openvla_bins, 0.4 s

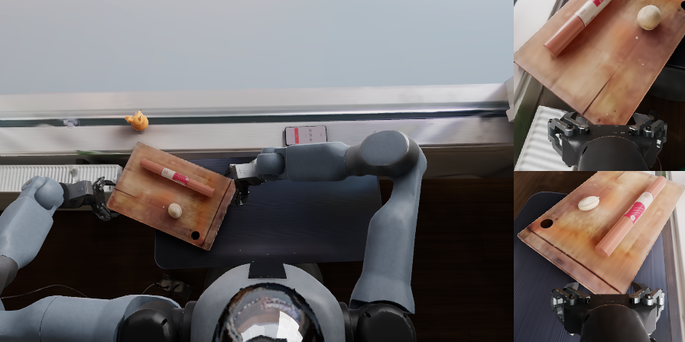R -104 67 1236, -51 30 81, -22 -95 22, 100. L -485 101 1232, 33 13 93, 23 95 -21, 103. Camera 1225, -1 -22 -98

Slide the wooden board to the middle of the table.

118 127 120 127 129 127 236 137 124 125 128 127 127 244
